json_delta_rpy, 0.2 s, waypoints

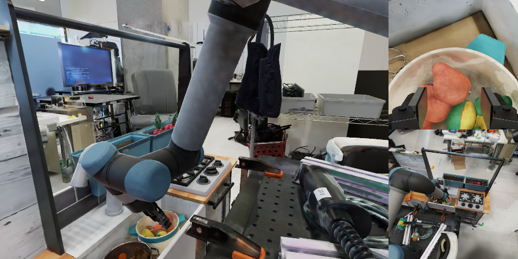R 623 -103 87, -15 -54 -83, -94 33 -5, 44. Camera 274 355 502, 45 -86 -25, -89 -46 0

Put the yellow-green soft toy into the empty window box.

{"arm": {"position": {"x": -0.5, "y": -3.1, "z": -2.8}, "rotation": {"roll": 0.0, "pitch": 0.1, "yaw": -0.2}}}
